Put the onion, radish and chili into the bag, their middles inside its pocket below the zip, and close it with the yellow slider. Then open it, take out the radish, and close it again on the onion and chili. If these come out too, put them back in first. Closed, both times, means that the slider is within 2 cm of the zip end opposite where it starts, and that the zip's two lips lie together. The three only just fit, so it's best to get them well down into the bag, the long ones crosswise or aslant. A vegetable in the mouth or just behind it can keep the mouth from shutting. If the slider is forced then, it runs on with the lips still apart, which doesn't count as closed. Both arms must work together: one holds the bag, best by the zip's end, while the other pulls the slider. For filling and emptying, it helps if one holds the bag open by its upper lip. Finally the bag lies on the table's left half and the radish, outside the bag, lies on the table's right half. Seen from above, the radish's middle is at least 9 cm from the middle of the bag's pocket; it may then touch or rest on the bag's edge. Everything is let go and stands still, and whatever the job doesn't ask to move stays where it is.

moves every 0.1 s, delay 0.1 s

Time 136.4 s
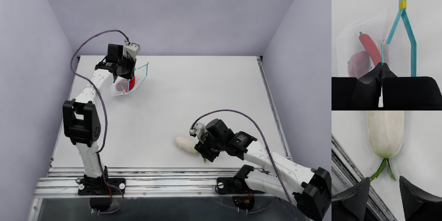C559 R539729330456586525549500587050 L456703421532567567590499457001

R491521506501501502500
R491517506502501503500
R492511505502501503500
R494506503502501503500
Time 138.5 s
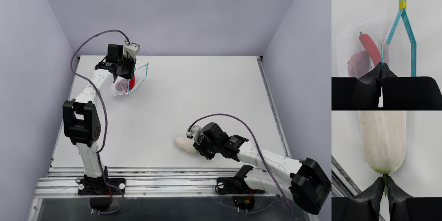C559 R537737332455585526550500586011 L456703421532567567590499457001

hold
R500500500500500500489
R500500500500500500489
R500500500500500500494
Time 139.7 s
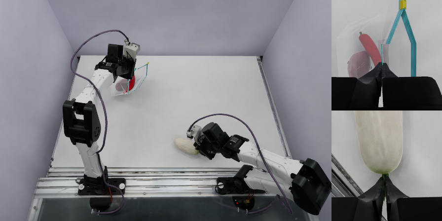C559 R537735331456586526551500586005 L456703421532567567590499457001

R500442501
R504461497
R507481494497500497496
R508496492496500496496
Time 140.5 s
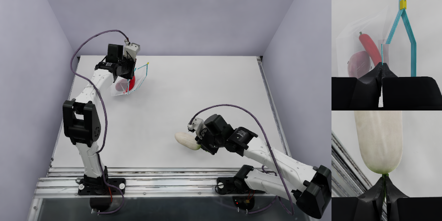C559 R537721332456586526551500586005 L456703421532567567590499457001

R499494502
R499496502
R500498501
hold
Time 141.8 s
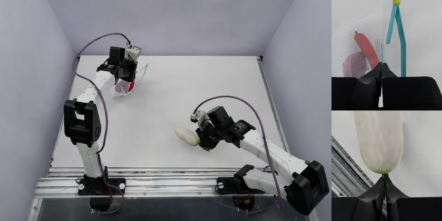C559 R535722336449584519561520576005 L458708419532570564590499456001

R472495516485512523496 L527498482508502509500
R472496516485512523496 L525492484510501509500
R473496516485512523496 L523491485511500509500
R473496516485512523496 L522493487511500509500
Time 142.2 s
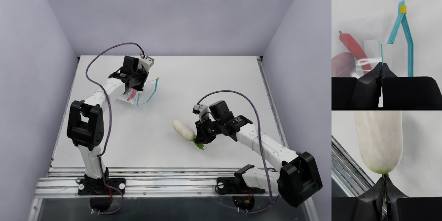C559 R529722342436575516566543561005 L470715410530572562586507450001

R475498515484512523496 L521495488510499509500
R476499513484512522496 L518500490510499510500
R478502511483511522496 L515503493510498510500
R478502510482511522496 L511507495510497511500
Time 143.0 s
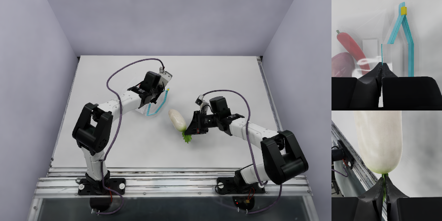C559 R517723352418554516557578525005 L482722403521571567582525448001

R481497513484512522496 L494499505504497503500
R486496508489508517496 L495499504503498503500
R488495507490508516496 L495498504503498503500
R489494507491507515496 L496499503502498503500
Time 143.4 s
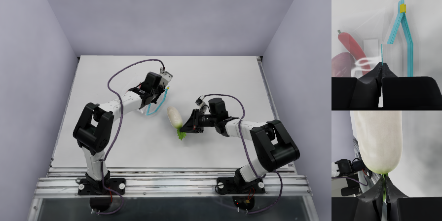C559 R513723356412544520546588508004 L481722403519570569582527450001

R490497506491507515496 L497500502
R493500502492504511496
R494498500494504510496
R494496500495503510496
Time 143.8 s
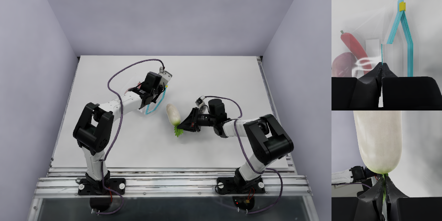C559 R510723359410538523538592498004 L480722404517569570583529452001

R493498500494504510496 L501501499
R494502500492504510496
R495502499493504509496
R496501497496502507496
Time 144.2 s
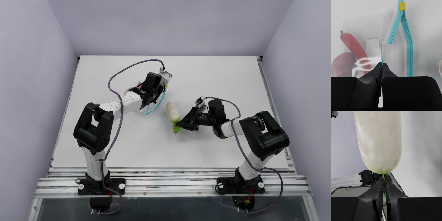C559 R508723362409532526530595490004 L480722404516569570583529452001

R498499495498501505496
R499500493
R500502492
R500504491
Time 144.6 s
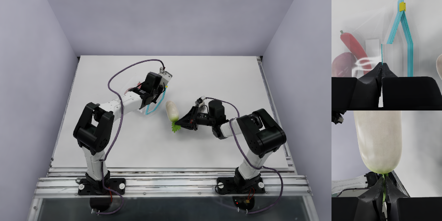C559 R508721363408529528527596488004 L480722404516569570583529452001

R500505491
R500504492
R500503495
hold
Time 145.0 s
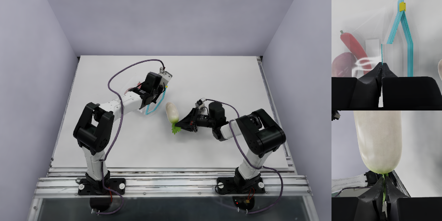C559 R508722361408529527526596487004 L480722404516569570583529452001

hold
hold
hold
hold
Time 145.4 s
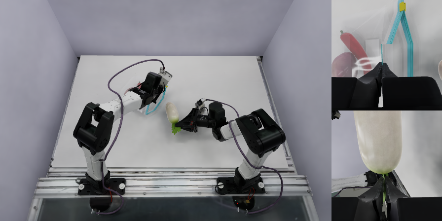C559 R508722361408528527526596488004 L480722404516569570583529452001

R491503507498498500496
R481505514497497500496
R474505523497497500496
R471501531
R475498534
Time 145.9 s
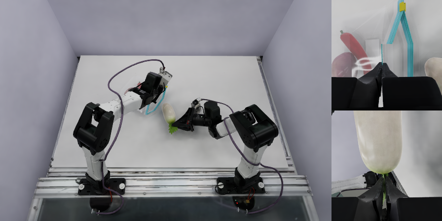C559 R502725364407529523526596486004 L480722404516569570583529452001

R479500536
R481503535
R481504535499503499496
R480505532499505499496
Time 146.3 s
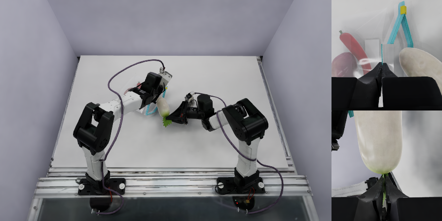C559 R496726374406527522525596487004 L480722404516570570583529452001

R480505531499506498496
R480504531500507498496
R480503533501508498496
R480503533502509498496
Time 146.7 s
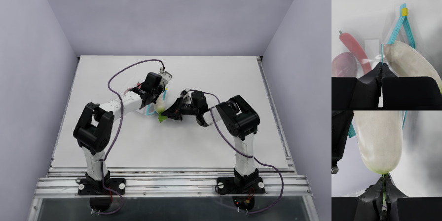C559 R490728380407528525525596487004 L480722404516570570583529452001

R481504533502509498496
R480504531502510498496
R480503530503511498496
R480502529503512497496
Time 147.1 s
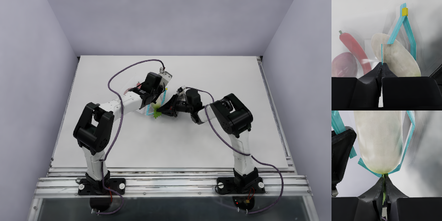C559 R484731387409528530525596487004 L480722404516570570583529452001

R479500527504512497496
R479498527505513497496
R479500526505514497496 L502498501
R479504524505516496496 L503498501
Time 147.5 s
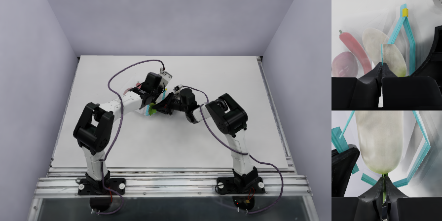C559 R479731390411528537526596488004 L479723404515570570582531451001

R479503522505516496496 L503498502
R486500519504513497496 L502498502
R488497518505512498496 L502498502
R490496519504512499496 L502498502
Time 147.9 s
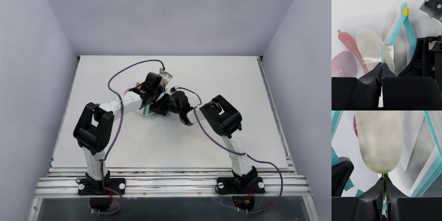C559 R472734392416530546528595488004 L480723403516570569582529451001

R491496520504513499496 L501498502
R491496517504511499496 L502498502
R490497516505511498496 L503498502
R489498515504511498496 L504498501
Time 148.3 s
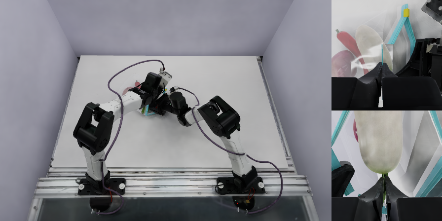C559 R471734394420530551528595488004 L479723404514570570582532452001

R488498515505511498496 L505498501500500497500
R487498515505511498496 L507499500500501496500
R489498513504510498496 L509499499500501496500
R491498512503508498496 L510499498500501496500
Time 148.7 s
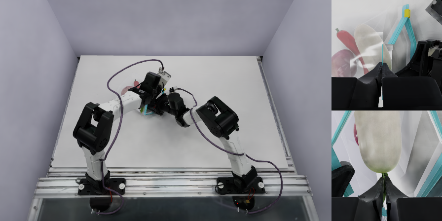C559 R469734395423530556528595488004 L477722404513570570582533453002

R493498510503506498496 L510499498500501496499
R493498509503505499496 L509499498500501496499
R494498508502505499496 L509499499500501496499
R494499507502504499496 L509499498500502497499
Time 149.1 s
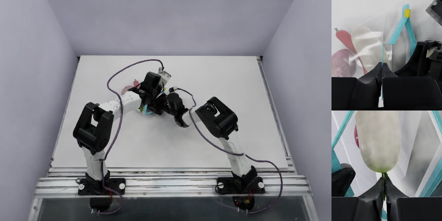C559 R469734396424530558528595488004 L477722405513570571582532453002

R494499506502504499496 L509499498500502497499
R496501503 L508499498500502497499
R496497498
R495494495500497500496 L497500501
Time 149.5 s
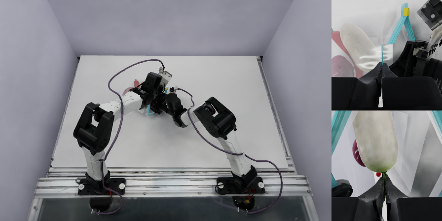C559 R469735400430530564529595488004 L481722404517569570584528453001

R495494494500496501496 L496500501500501503500
R495494494500496501496 L496500501500501503500
R495495494500496501496 L496500501500501503500
R495495494500496501496 L496500501500501503500
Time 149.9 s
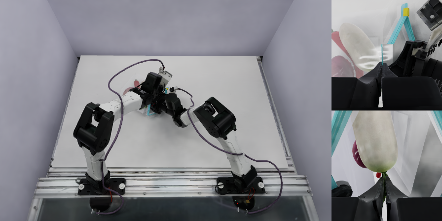C559 R468735400430530565529595487004 L481722404517569570584528453001

R496495494500496501496 L496500501
R496495494500496501496 L496500501
R496495494500496501496 L497500501
R496495494500496501496 L497500501
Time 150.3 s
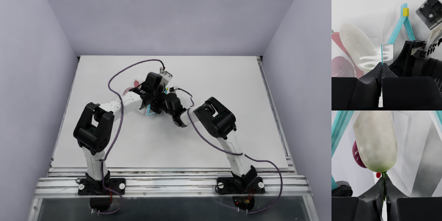C559 R468735400430530564529595487004 L480722404517569570583529452001

R497495495501497501496 L497500501
R498496496 L497500501
R498496497 L498499502
R499496497 L498499502
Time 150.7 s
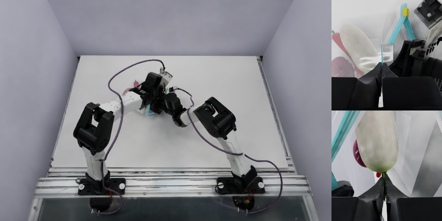C559 R468735399428530563529595488004 L480722403517570570582529451001

R499496498 L498499502
R499497498 L498499502
R499497498 L498499502
R499497498 L499499502
R500497499 L499499502
R500497499 L499499502
R499497499 L499499502
R500498499 L498499502
R500498499 L499499502
R500498499 L499499502
R500498499 L499499502
R499498499 L499499502
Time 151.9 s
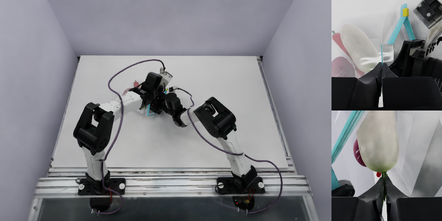C559 R468734399428530563530595488004 L480722403516570569582529451001

R499498499 L499500502
R499498500 L499500502
L499500502
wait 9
R498497501498500498496 L498495502499500497500
R497493502497500496496 L495491504498500495500
R496490502496500494496 L493486505497500493500
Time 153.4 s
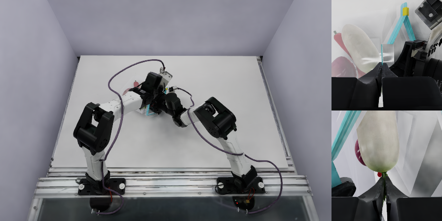C559 R468734399428530562530595489004 L480722404516570570582530452001

R494487504495500492496 L493482505496501492500
R493490505494500490496 L495481502495502491500
R494493505494501490496 L496481498494503491500
R495494504494501490496 L497482496494503491500
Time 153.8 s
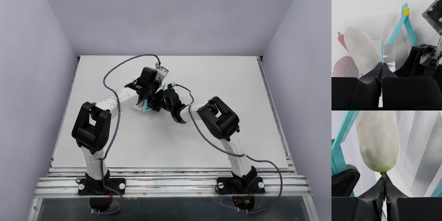C559 R466729399428535561534593486004 L477719407518570569584525453001

R496494503495501490496 L497482495494502491500
R496496502496501491526 L498483494495502493500
R497497502497501492526 L499485493495501494500
R498499501498502494523 L501487492496501495500
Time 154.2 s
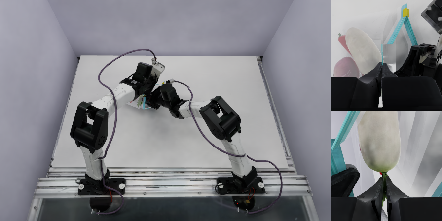C559 R466729400431544558541589481025 L474715409522571567585519451001

R496492504500502497500 L503490491497501495499
R499491505500503498500 L507491491498502495499
R501489506501503499500 L508490492499502495500
R504487504501503499500 L508490492499501495500
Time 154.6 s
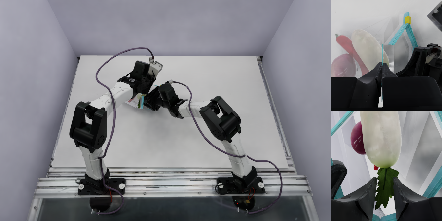C559 R465729398431546556543588480028 L472715409522572566585518451001

R507484503502503499500 L508490492499501495500
R511480500502503500500 L507489493499501495499
R516479498502503500500 L506490494498501495499
R521480497501503500500 L503492496498500495499
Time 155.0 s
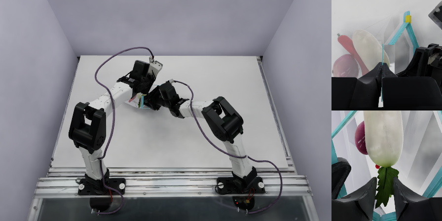C559 R467725397431546556543588481028 L474713408525572565585516450001

R524482498 L500493499498500496500
R530486500499501501500 L497494501498499496500
R536489503 L494492503498499497499
R543492506497500502500 L491492503498498497499
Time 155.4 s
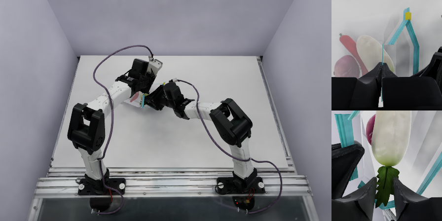C559 R472718392429544555542589483028 L476711408530571564585510449001

R547495508497500502500 L486493503497498499500
R551496512497500500500 L485497500496499501500
R555498516497501498500 L481498498495499503500
R560499523496502494500 L483503491495502505500
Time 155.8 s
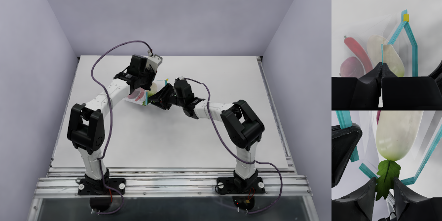C559 R479711389422539549537592486029 L479706409537567564585503447001

R565504526493504490500 L485507485493504507500
R557515527492507488500 L484512483493503508500
R557515531491508485500 L487511478493506509500
R557511534492508483500 L490510474494509510500
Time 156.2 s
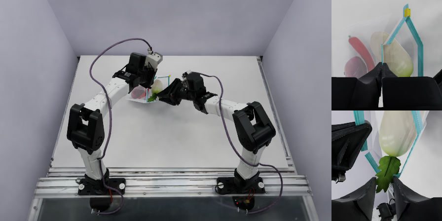C559 R490705390418540542539591488029 L481703409543565562582499443001

R554509535492509484500 L490510474494509511500
R561507537491510482500 L492511471494511511500
R564509535489510481500 L496513468494512511500
R558514530488510482500 L496515469493511511500
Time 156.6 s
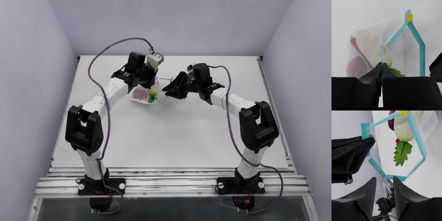C559 R497698394419545538545589489029 L483700406549565558577500436001

R556517529485511482500 L491517474493508511500
R552525525481512482500 L485520479493504511500
R549528525480512483500 L480522483493501512500
R546532526477514484500 L479521485493500512500
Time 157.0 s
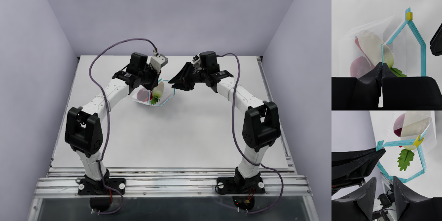C559 R503689398422550536549586487029 L487699403553564555572499431001

R544538524474515485500 L479521485493500512500
R541539523473516486500 L479522485493500512500
R539539520476515487500 L480520486494500511500
R538537520477516487500 L482518488494499509500
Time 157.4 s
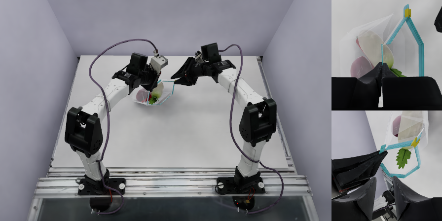C559 R505687401424557531552582477029 L485700402552566554571502430001

R538535520476517488500 L485517489494498507500
R537533523475518488500 L490515491494498505500
R537533523475518488500 L494513493495499503500
R537536521477517488500 L497508496497499502500
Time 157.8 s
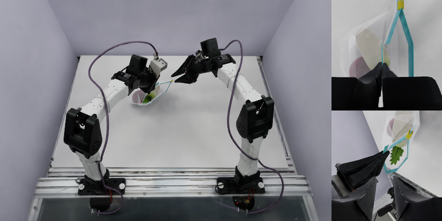C559 R505685402426561527553579467029 L482703399547571552571503430001

R537539517480515488500 L499505499
R537541516483514489500 L501502501
R536540517486514489500
R536539519488514489500 L502501501
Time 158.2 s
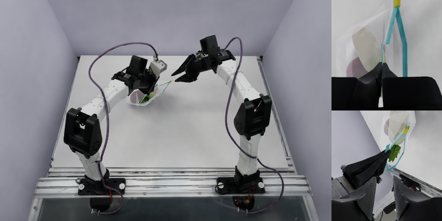C559 R505685402426563524553576461029 L482704399546572551572503430001

R536539520488513489500
R533537518489512489500
R525531513491510490500
R514518505495506492500
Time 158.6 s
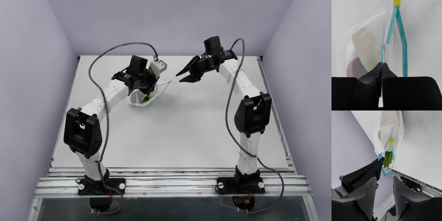C559 R513694406432569524552569449029 L482704399546572551572503430001

R506504501500503494500
R501498500502501497500
R499496500
R498495499
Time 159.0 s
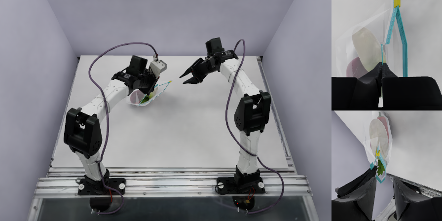C559 R516696407436573524554565446029 L482704399546572551572503430001

R497495499
R497494499
R498494499
R499494500
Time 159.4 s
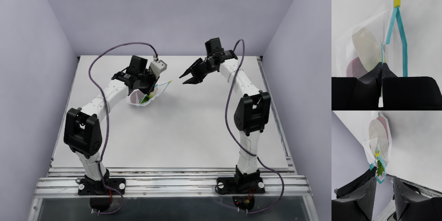C559 R515697407437574524554564446029 L482704399546572551572503430001

R499494500
R500495500
R500495500
R500495500 L492494509497500496500
R500496500 L483488518494500493500
L476482524490501490500
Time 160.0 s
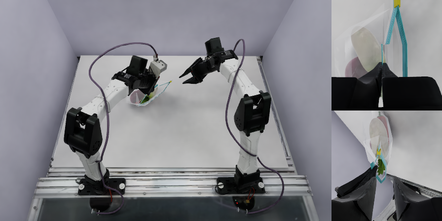C559 R515695407437573525554565447029 L481704400547572550572501430001

L471476526489501488500
L474477518487503487500
L480480510486505486500
L487483504486507487500
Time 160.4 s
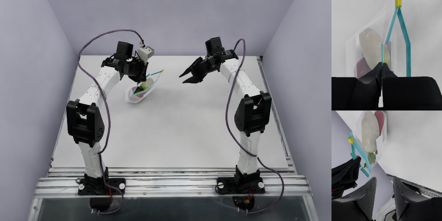C559 R515695407436573526554566448029 L471699412552571548575489435001

R500502500 L491485500488507488500
R500502500 L496488494490506491500
R500502500 L500490489493506493500
R500502500 L502491487495505496500
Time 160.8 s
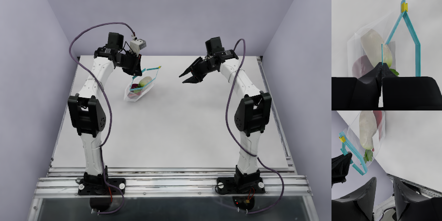C559 R515695407436572525554566448029 L467697416559570541573476436001

R500502500 L503492488497505497500
R500502500 L503498490499504499500
R500502500 L504504490501504500500
R500502500 L504506490502503500500
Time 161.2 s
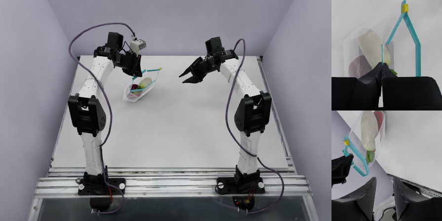C559 R515695407436572525554566448029 L467697415560570538572473435001

R500502500 L504504490502503501500
R500502500 L506493488506502503499
R500502500 L510492485508502505500
R500502500 L517493479510502507500
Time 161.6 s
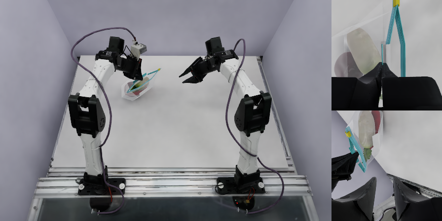C559 R515695407436572525554566448029 L468702413561570537571473435001

L520494477511501509500
R500502500 L512491485509500507500
L509489488510499507500
L507487492510498506500
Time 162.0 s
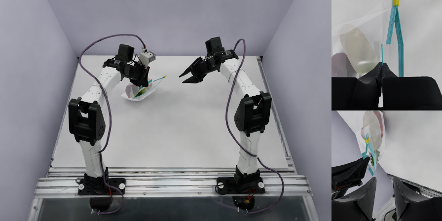C559 R515695407436572525554566448029 L475705406557573538570482431001

L508487489510498505500
L506484492509499504500
L507483492508499503500
L505484495508499502500
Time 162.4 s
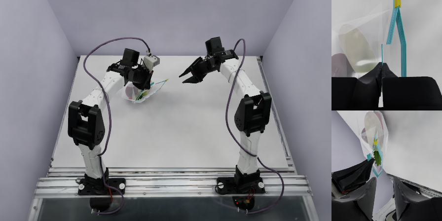C559 R515695407436572525554566448029 L477706403551574543572490431001

L505485493508499502500
L507485491507500502500
L506484492507500502500
L506484492507500502500
